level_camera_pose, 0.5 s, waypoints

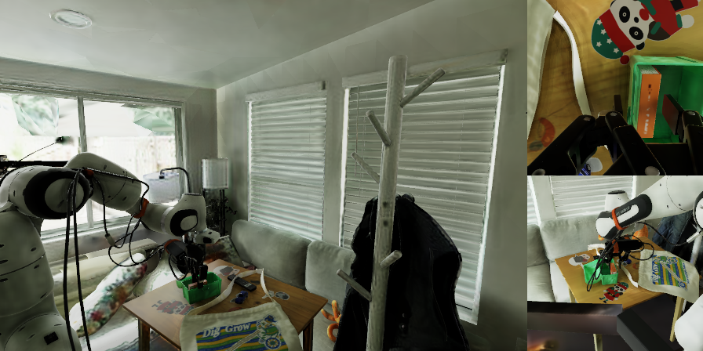R -247 534 974, 1 100 2, -61 -1 79, 44. Camera 609, 0 13 99, 100 0 0
R438633494501600502439499579044

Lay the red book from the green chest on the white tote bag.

R437633495500600500439500579044
